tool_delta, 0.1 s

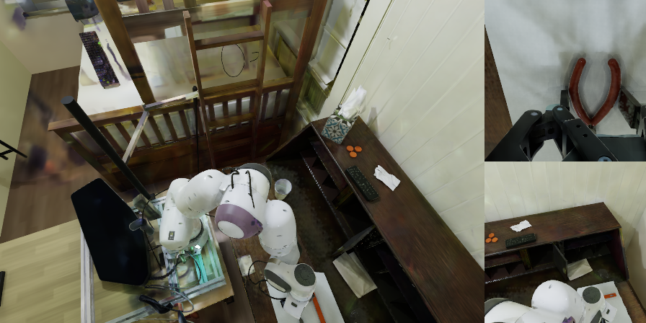R 230 1168 -15, 7 96 -26, 96 0 27, 55. Camera 1182, 0 85 52, 100 0 0

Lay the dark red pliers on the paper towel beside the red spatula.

R499499495500500500511
